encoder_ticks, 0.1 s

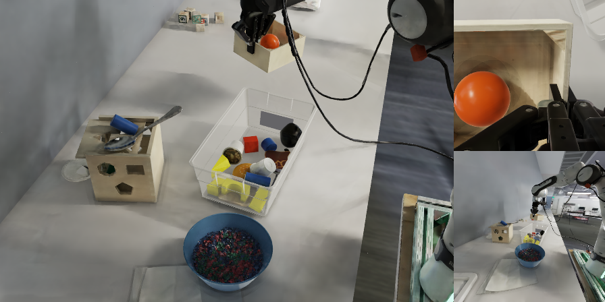R joints -25 20 -10 -90 6 111 -5, 559 -366 191, 3 1 -100, 52 86 3, 5. Camera 262 775 893, 23 -71 -67, -95 -31 0
1760,2271,1932,1023,2116,3312,1989,5

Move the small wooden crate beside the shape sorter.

1814,2190,1961,991,2073,3251,1999,0
